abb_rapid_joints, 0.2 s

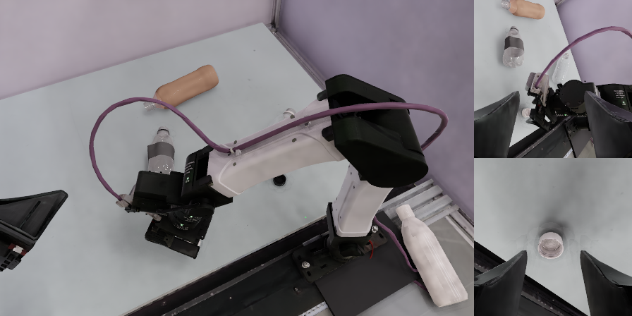R joints 62 94 56 -34 5 14, 152 -33 34, 22 23 -95, 73 -68 1, 61. L joints -23 25 35 -19 15 -49, 187 149 274, 77 -62 -15, -30 -56 77, 74. Camera -119 -2 700, 50 -25 -83, -44 -90 0
T_ROB_R: MoveAbsJ [61.8,94.4,55.8,-33.5,4.6,14.2], vmax, fine, tool0;
T_ROB_R: g_MoveTo 60.5;
T_ROB_L: MoveAbsJ [-23.3,25.0,34.9,-19.3,14.8,-48.5], vmax, fine, tool0;
T_ROB_L: g_MoveTo 73.6;

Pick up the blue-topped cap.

T_ROB_R: MoveAbsJ [62.7,94.3,53.0,-28.6,6.0,16.8], vmax, fine, tool0;
T_ROB_R: g_MoveTo 60.4;
